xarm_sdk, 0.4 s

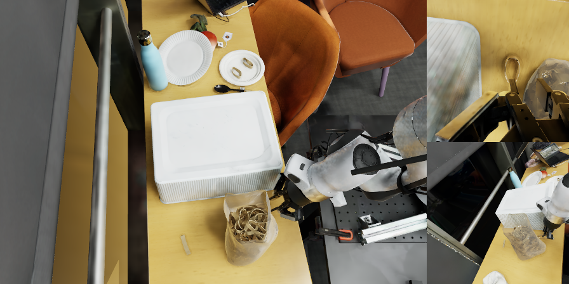R 489 75 70, 41 4 -91, -27 96 -8, 29. Camera 656 355 1009, 2 -45 -89, -100 -4 0
arm.set_servo_cartesian([488.8, 74.7, 69.6, -174.9, 23.7, -162.3])
arm.set_gripper_position(274)

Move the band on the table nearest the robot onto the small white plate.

arm.set_servo_cartesian([486.0, 74.4, 69.3, -175.0, 23.6, -162.4])
arm.set_gripper_position(275)
